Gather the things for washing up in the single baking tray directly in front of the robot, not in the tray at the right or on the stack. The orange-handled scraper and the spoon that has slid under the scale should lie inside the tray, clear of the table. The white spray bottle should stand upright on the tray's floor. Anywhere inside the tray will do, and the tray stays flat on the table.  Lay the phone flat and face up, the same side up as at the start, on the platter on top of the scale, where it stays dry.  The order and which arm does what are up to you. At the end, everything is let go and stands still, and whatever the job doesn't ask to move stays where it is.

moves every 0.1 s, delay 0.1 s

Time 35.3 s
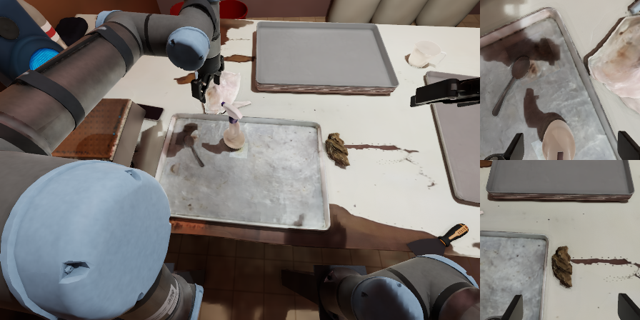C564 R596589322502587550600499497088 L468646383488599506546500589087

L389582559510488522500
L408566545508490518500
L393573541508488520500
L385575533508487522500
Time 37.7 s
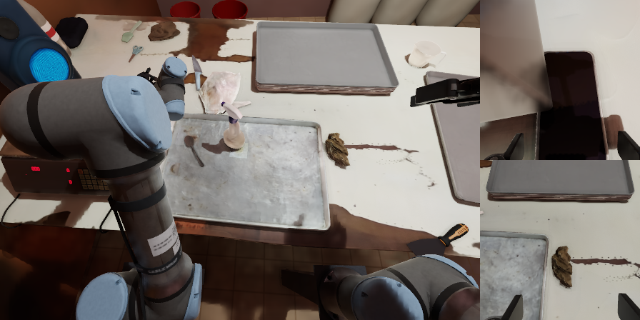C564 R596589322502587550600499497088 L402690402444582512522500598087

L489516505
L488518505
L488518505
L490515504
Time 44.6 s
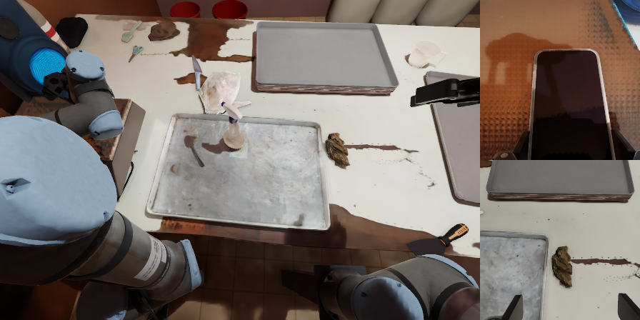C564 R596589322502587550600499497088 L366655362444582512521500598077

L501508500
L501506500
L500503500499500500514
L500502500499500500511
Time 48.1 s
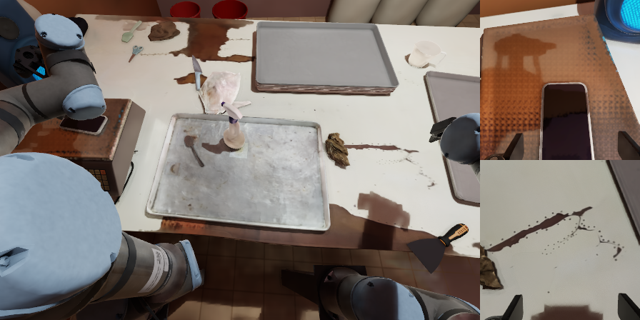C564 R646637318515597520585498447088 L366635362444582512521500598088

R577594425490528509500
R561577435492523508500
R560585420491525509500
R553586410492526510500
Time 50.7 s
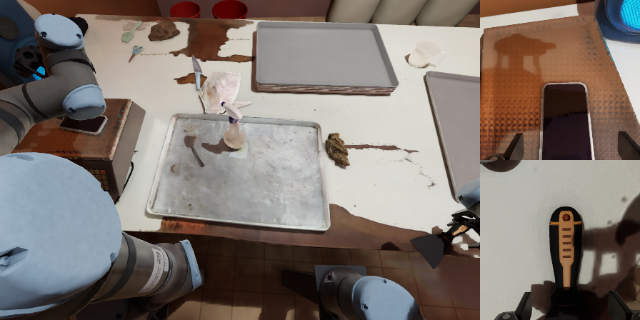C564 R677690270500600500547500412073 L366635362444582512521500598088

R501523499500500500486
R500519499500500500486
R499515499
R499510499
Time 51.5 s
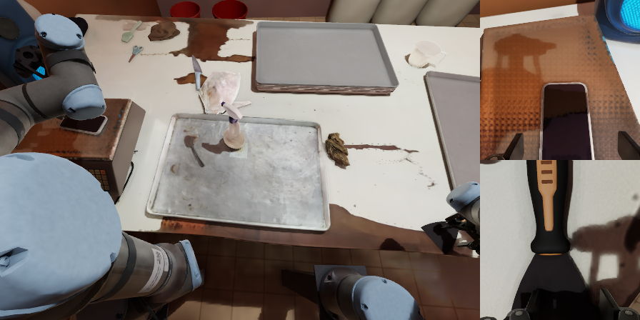C564 R677696270500600500547500412059 L366635362444582512521500598088

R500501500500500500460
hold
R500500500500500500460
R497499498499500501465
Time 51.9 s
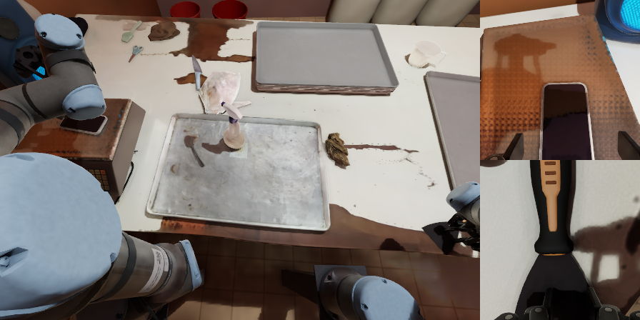C564 R678695270500600501547500412021 L366635362444582512521500598088

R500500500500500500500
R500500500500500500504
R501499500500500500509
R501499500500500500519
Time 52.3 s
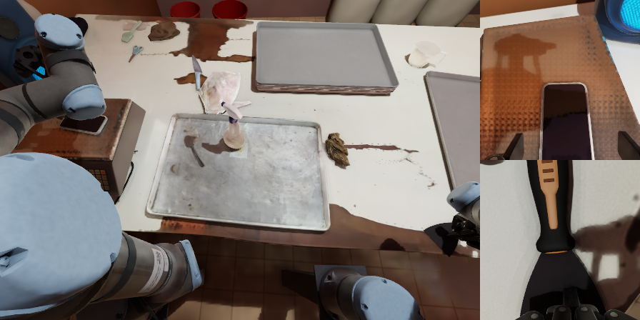C564 R677695270500600500547500412000 L366635362444582512521500598088

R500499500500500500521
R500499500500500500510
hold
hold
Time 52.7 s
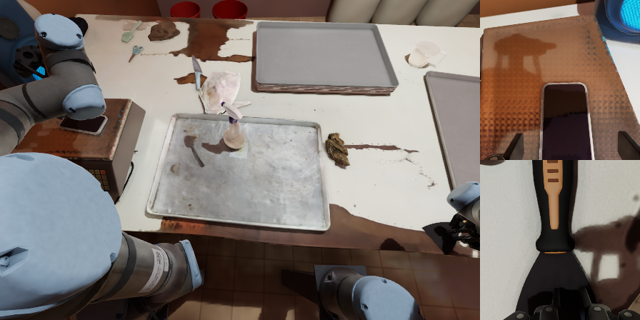C564 R677695270500600500547500412021 L366635362444582512521500598088

hold
R508486506500499500540
R515473511500498500540
R519473514500499500540
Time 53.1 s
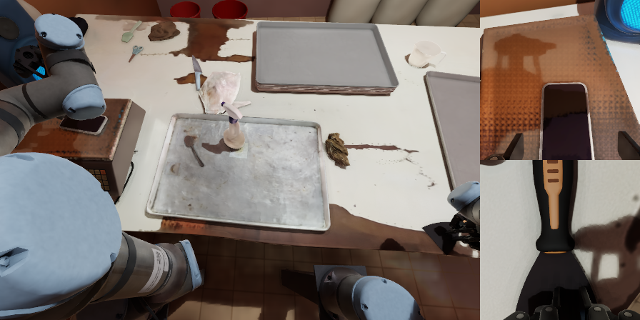C564 R678694270500600500547500412021 L366635362444582512521500598088

R521477515500499500540
R520484515500499500540
R520489515500500500540
R518493514500500500527
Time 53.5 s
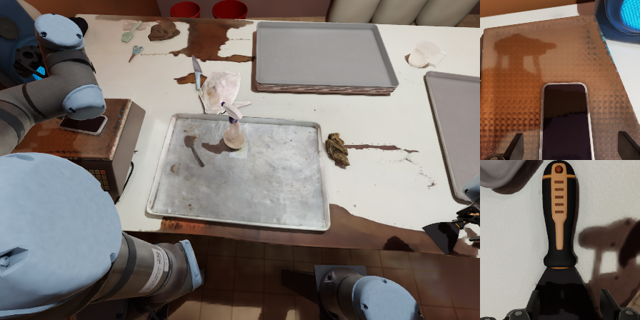C564 R683688274500600500548500412061 L366635362444582512521500598088

R517495512500500500527
R515496511500500500518
R514497510500500500505
R511498508
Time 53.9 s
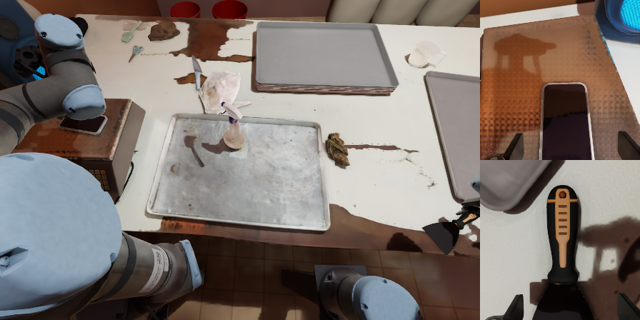C564 R687687277500600500548500412087 L366635362444582512521500598088

R510499507
R509500507
R509500506
R508500506
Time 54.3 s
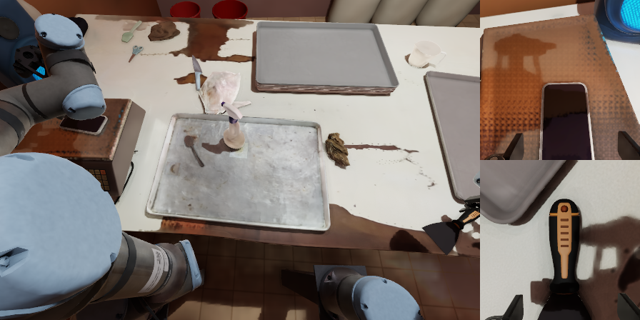C564 R689686279500600500548500412087 L366635362444582512521500598088

R508500506
R507500505
R506501505
R506501504
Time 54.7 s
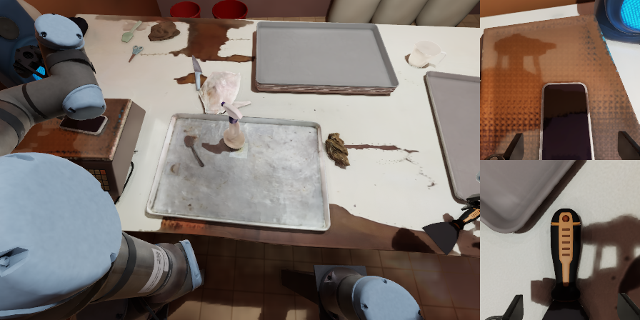C564 R691686280500600500548500412087 L366635362444582512521500598088

R505501504
R505501503
R504501503
R504501503
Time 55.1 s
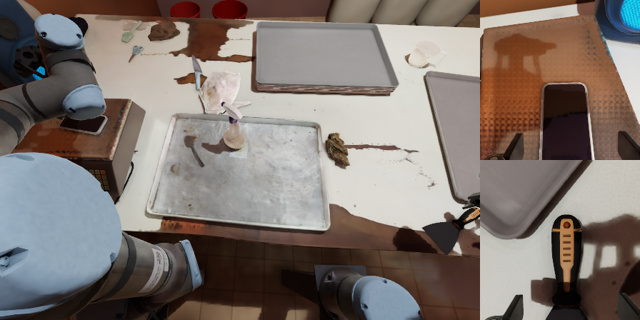C564 R693686281500600500548500412087 L366635362444582512521500598088

R504501503
R504501502
R503501502
R503501502
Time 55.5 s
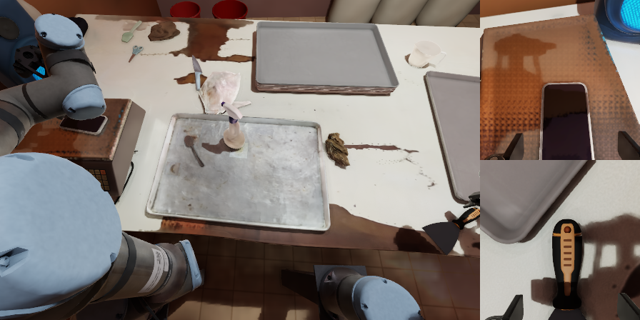C564 R693685282500600500548500412087 L366635362444582512521500598088

R503501502
R503501502
R503501502
R503501503
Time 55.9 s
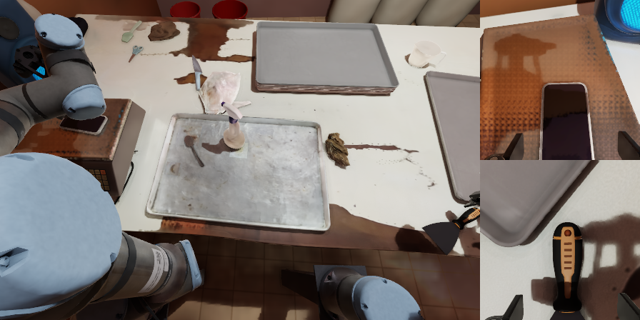C564 R694685283500600500548500412087 L366635362444582512521500598088

R503501502
R503501502
R502501501
hold
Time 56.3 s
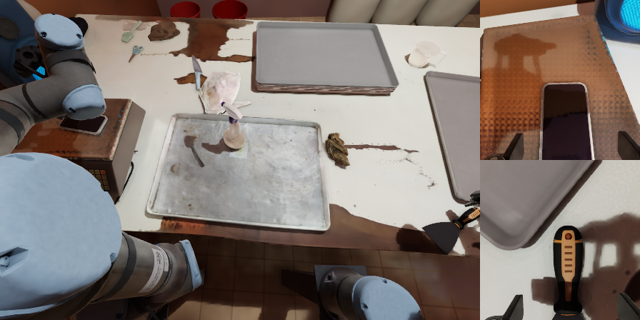C564 R695685283500600500548500412087 L366635362444582512521500598088

hold
hold
hold
R500502500500500500473
R500503500500500500473
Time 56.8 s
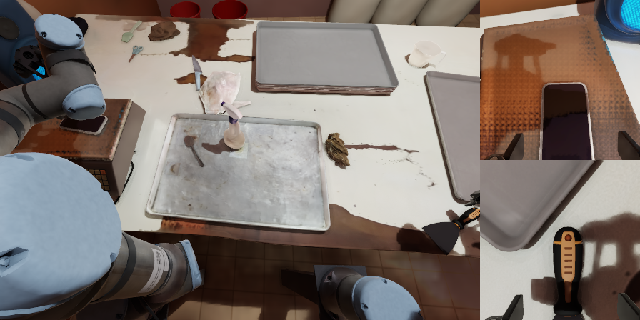C564 R695685283500600500548500412087 L366635362444582512521500598088

R500503500500500500473
R500504500
R500504500500500500484
R499504500
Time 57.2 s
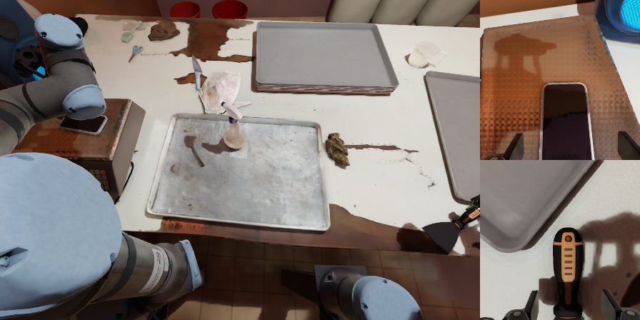C564 R695686283500600500548500412060 L366635362444582512521500598088

R499504500
R499504500
R499504500
R499505500
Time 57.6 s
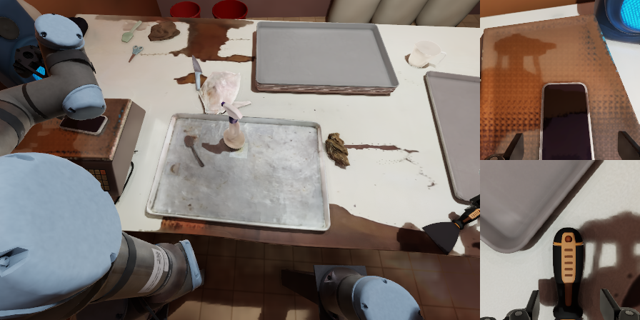C564 R695687283500600500548500412060 L366635362444582512521500598088

R499505500
R500505500
R500504500
R500504500
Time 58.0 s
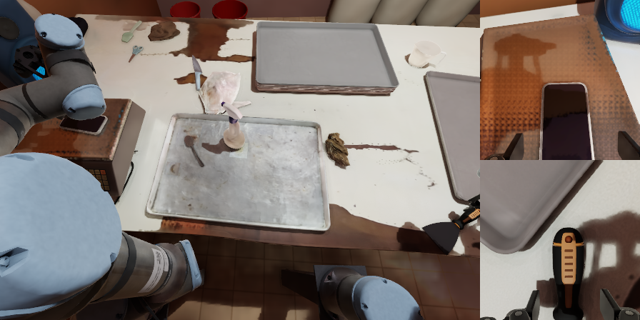C564 R695688283500600500548500412060 L366635362444582512521500598088

R499504500
R499504500
R499504500
R499504500
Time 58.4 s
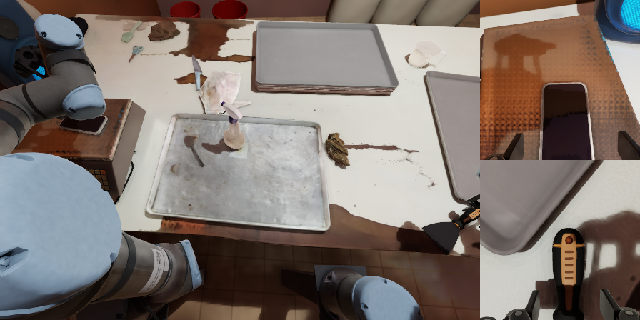C564 R695689283500600500548500412060 L366635362444582512521500598088

R499504500
R499504500
R499505500
R500504500
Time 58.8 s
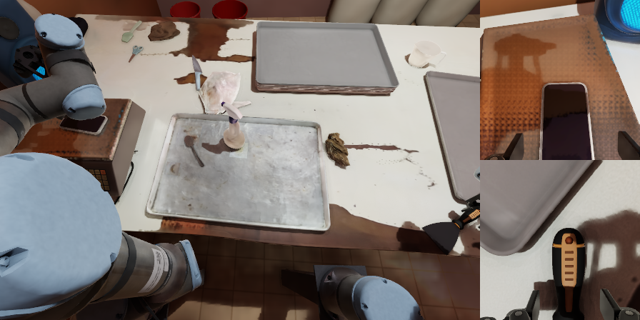C564 R695690283500600500548500412060 L366635362444582512521500598088

R500504500
R500504500
R499504500
R499504500
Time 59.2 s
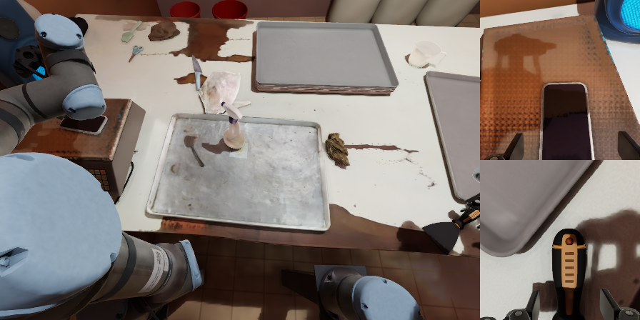C564 R695691283500600500548500412060 L366635362444582512521500598088

R499504500
R499504500
R499504500
R499504500
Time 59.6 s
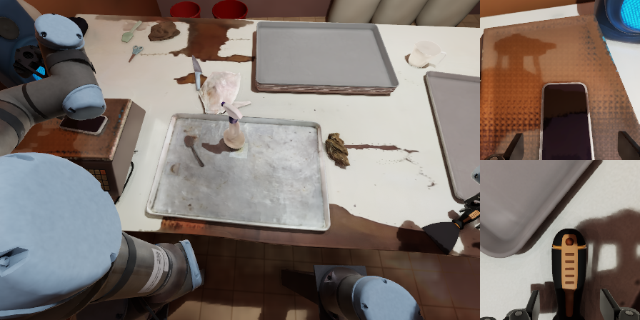C564 R695692283500600500548500412060 L366635362444582512521500598088

R499504500
R500504500
R500505500
R500505500
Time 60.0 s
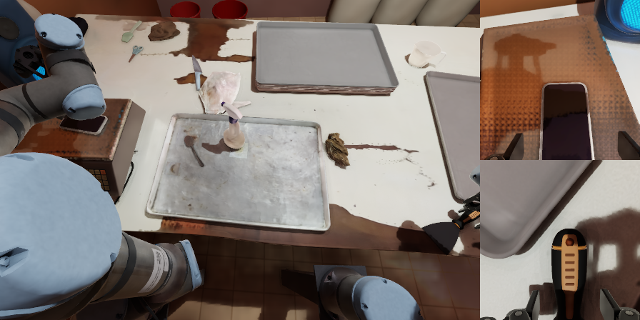C564 R695693283500600500548500412060 L366635362444582512521500598088

R499505500
R499504500
R499504500
R499504500
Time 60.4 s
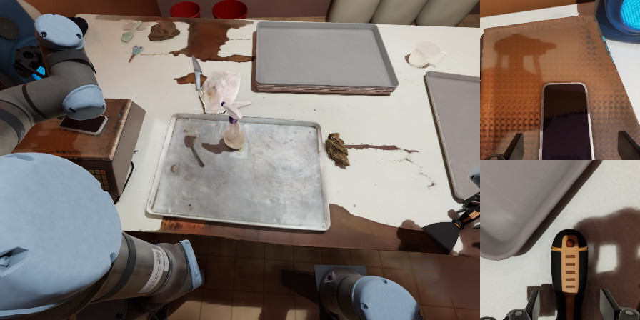C564 R695694283500600500548500412060 L366635362444582512521500598088

R499504500
R499504500
R499504500
R500504500
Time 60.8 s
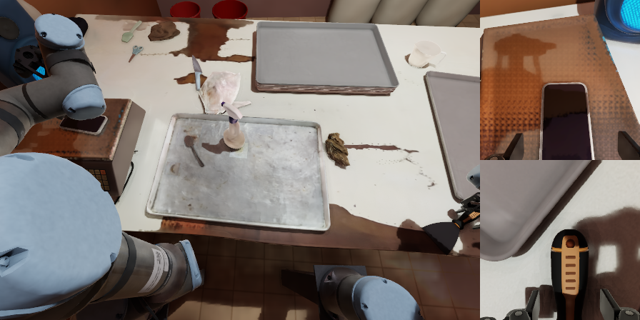C564 R695695283500600500548500412060 L366635362444582512521500598088

R500503500
R500502500
hold
hold
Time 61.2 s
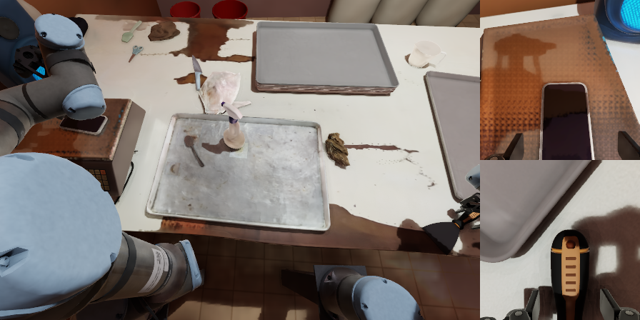C564 R695696283500600500548500412060 L366635362444582512521500598088

hold
R499500500500500500460
R499500500500500500460
R499500500500500500460
hold
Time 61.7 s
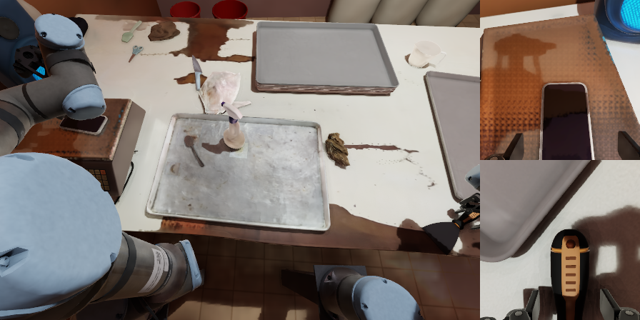C564 R695696283500600500548500412049 L366635362444582512521500598088

R500499500500500500460
R500499501500500500466
R495478502500500500470
R489457504500500500470
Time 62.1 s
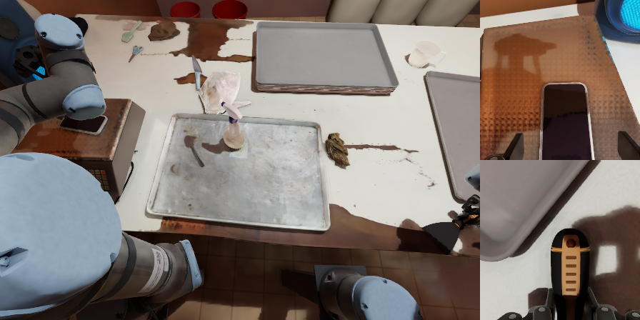C564 R695696283500600500548500412030 L366635362444582512521500598088

R472444509500500500470
R457438513
R444438516
R435441518
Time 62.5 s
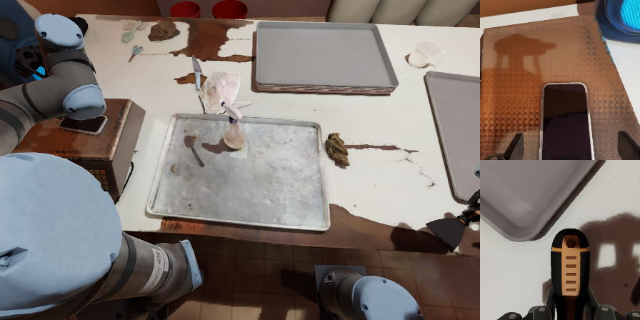C564 R688682286500600500548500412030 L366635362444582512521500598088

R430443519
R446457514
R445458514
R443457514
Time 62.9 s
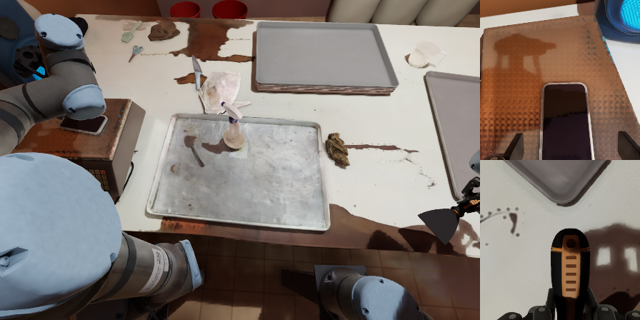C564 R673670290500600500548500412030 L366635362444582512521500598088

R438452516
R432448518
R429446519
R446458514
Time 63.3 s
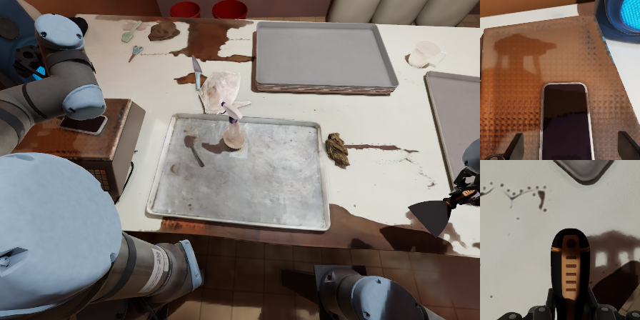C564 R658658294500600500548500412030 L366635362444582512521500598088

R463471509
R480483505
R490491503
R496496501
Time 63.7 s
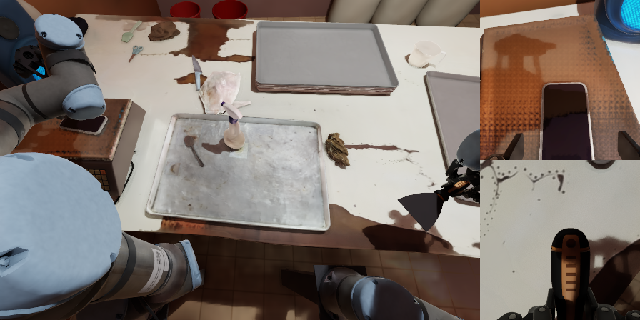C564 R649652296500600500548500412030 L366635362444582512521500598088

R498498501
hold
hold
R502501500
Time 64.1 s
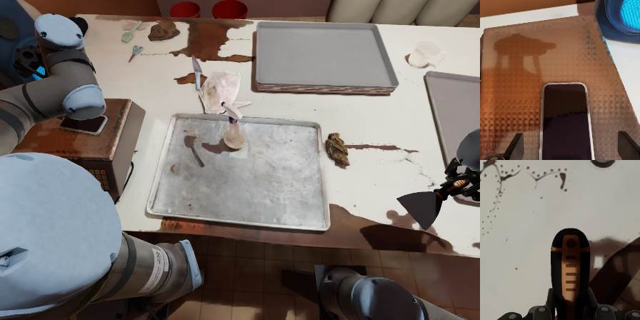C564 R648651297500600500548500412030 L366635362444582512521500598088

R502501500
R502501500
R502501500
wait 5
R497501503
R489506513
R477512528
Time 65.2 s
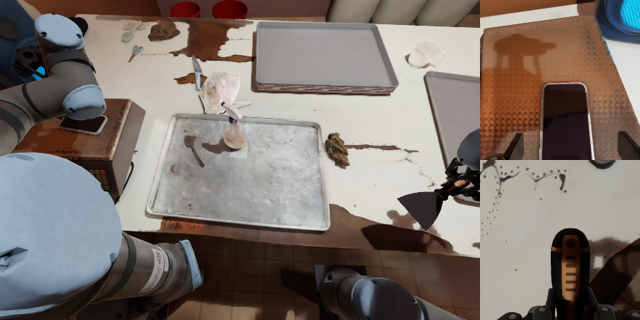C564 R648651297500600500548500412030 L366635362444582512521500598088

R461521545
R442529560
R422537571
R402544576
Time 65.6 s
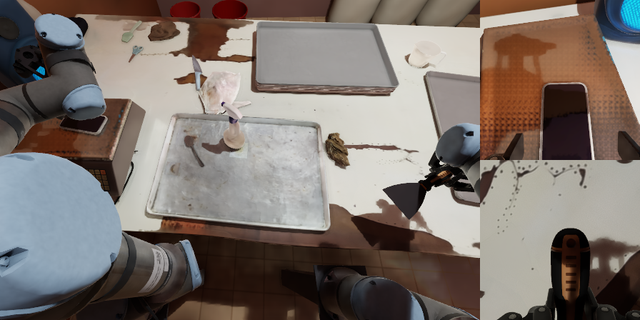C564 R638656309500600500548500412030 L366635362444582512521500598088

R418535559
R404539556
R389543551
R409535538
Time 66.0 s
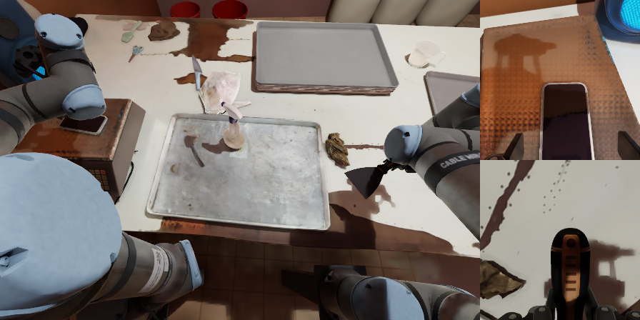C564 R616665325500600500548500412030 L366635362444582512521500598088

R393539534
R380542526
R403534518
R391538510
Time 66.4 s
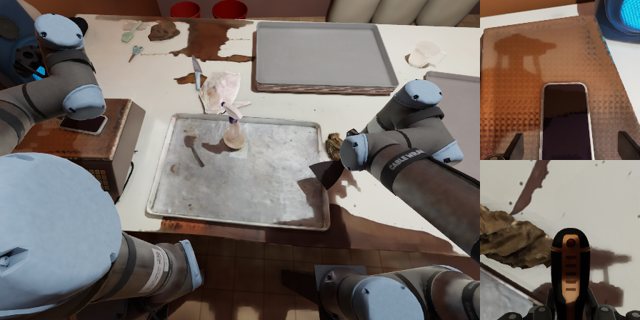C564 R593673333500600500548500412030 L366635362444582512521500598088

R386539501
R379541492
R404533490
R409531484
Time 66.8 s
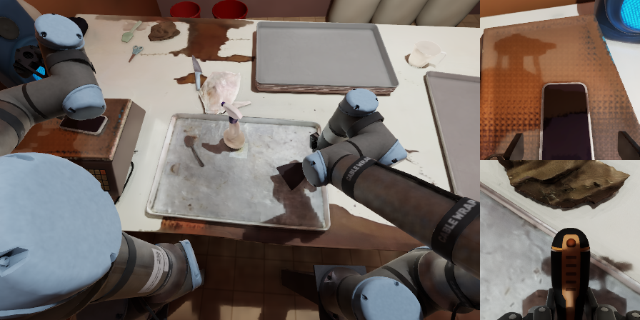C564 R563684334500600500548500412030 L366635362444582512521500598088

R420528480
R429525479
R444520481
R463514486
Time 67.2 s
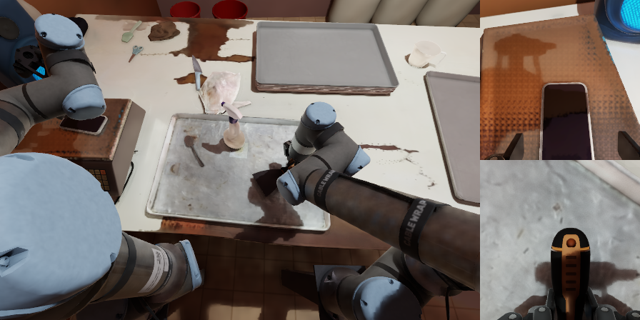C564 R544690330500600500548500412030 L366635362444582512521500598088

R478508490
R489505494
R495503496
R498502498
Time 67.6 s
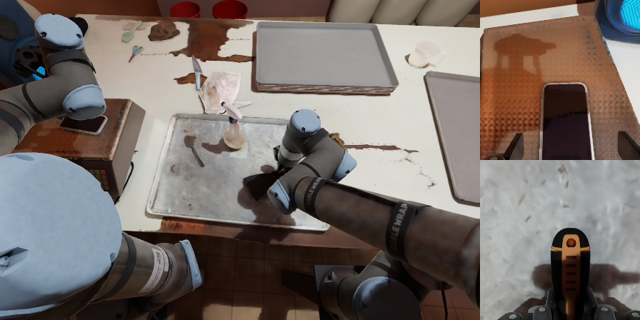C564 R539692328500600500548500412030 L366635362444582512521500598088

R499501498
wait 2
R500505500
R500510500
R500511500
R500510500
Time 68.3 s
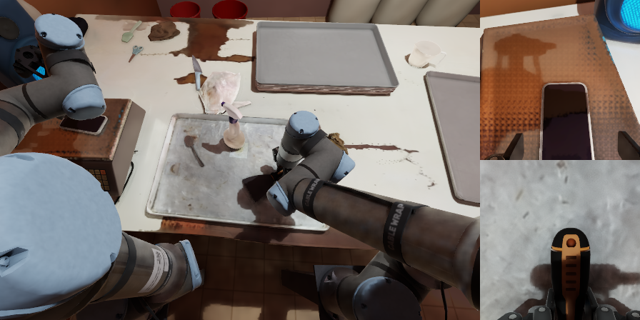C564 R539693327500600500548500412030 L366635362444582512521500598088

R501506501500500500530
R501503501500500500530
R501501501500500500530
R501500501500500500530
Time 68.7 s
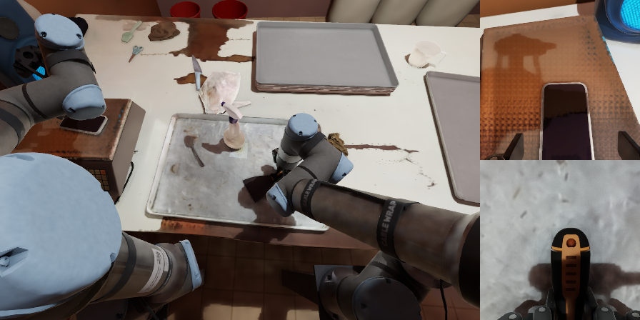C564 R539695327500600500548500412033 L366635362444582512521500598088

R501478501500500500540
R500455501500500500525
R500433501500500500527
R500419501500500500527
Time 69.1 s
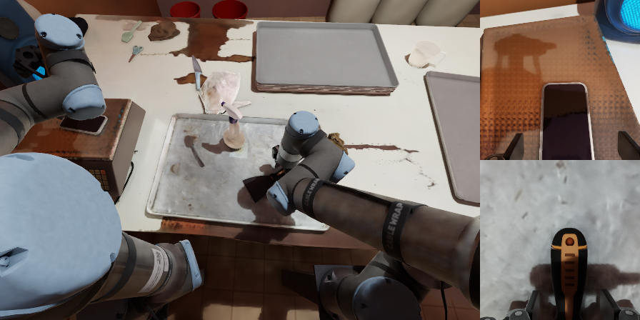C564 R539689327500600500548500412069 L366635362444582512521500598088

R500434500500500500518
R500453500500500500514
R501472499
R500485500
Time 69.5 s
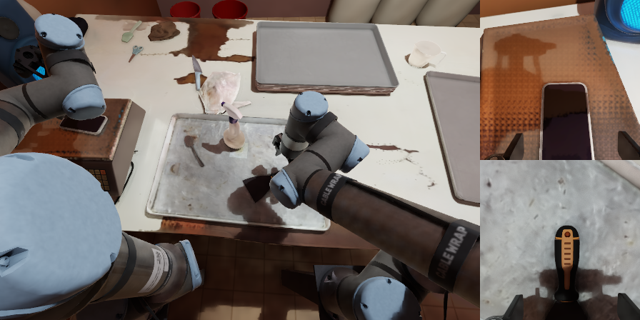C564 R539675328500600500548499412087 L366635362444582512521500598088

R500492500
R500495500
R500497500
hold
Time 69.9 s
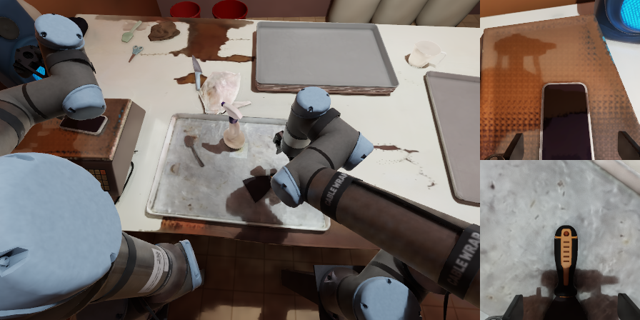C564 R539673327500600500548500412087 L366635362444582512521500598088

hold
hold
hold
hold
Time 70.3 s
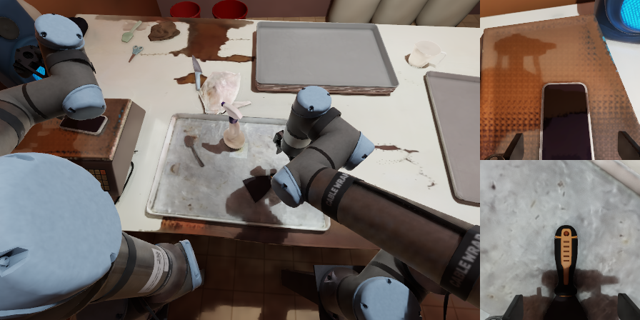C564 R539672327500600500548500412087 L366635362444582512521500598088

hold
hold
hold
hold
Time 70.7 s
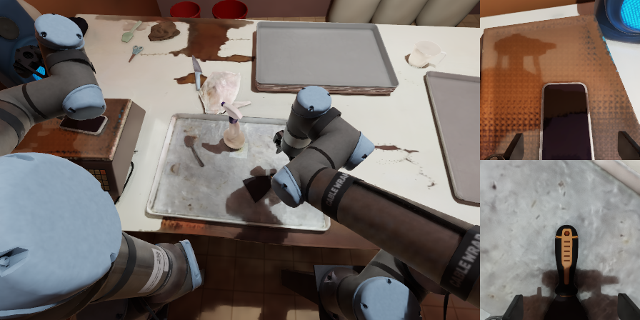C564 R539672328500600500548500412087 L366635362444582512521500598088

hold
hold
hold
hold
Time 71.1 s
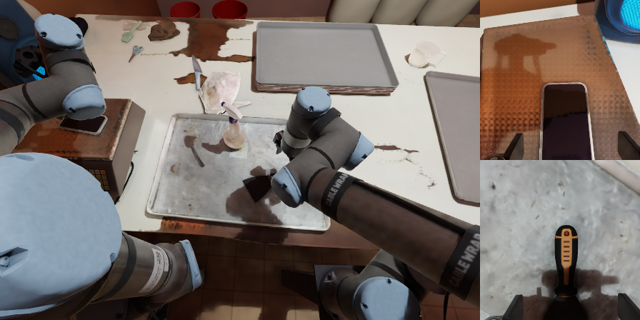C564 R539673327500600500548500412087 L366635362444582512521500598088

hold
hold
hold
hold
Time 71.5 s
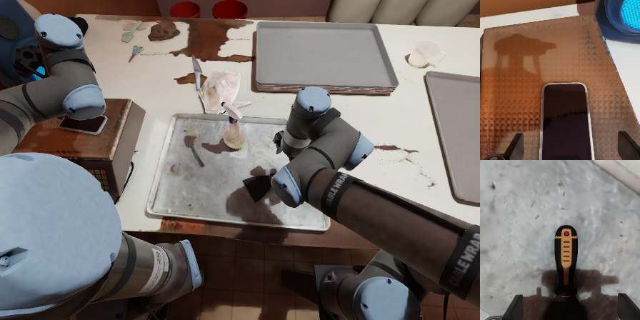C564 R539673327500600500548500412087 L366635362444582512521500598088

done
